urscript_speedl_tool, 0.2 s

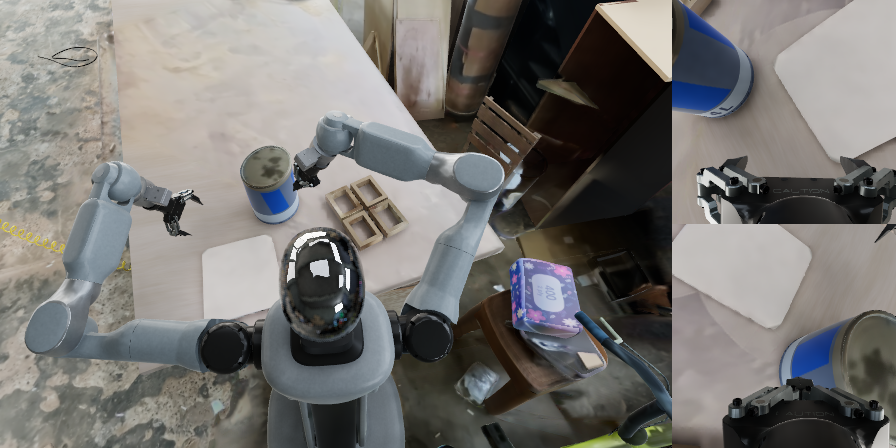R -133 914 678, -44 89 8, -60 -36 72, 0. L -442 973 605, 32 93 19, -25 28 -93, 101. Camera 1937, 0 86 52, 100 1 0

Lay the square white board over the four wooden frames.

speedl(in_tool([0.055, -0.071, 0.040, 0.13, -0.02, 0.21]), a=5) # right
rq_move(255) # right
speedl(in_tool([-0.013, 0.094, 0.046, -0.11, 0.00, -0.15]), a=5) # left
rq_move(0) # left
